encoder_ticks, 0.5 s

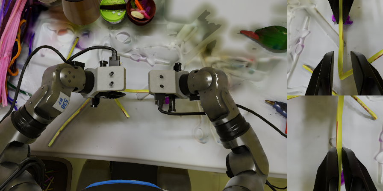R joints -36 -33 24 -3 -4 28 74, 253 -53 71, -3 66 -75, 100 2 -2, 6. L joints -46 45 -34 -13 -11 44 -63, 254 23 100, -2 -68 -73, -100 0 2, 22. Camera 151 2 795, 12 -4 -99, 0 -100 4
1641,1670,2320,2016,1997,2365,2894,6,1520,2559,1656,1895,1918,2554,1336,22

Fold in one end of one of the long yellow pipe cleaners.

1641,1670,2320,2016,1997,2365,2894,0,1549,2509,1616,1977,1960,2472,1370,22
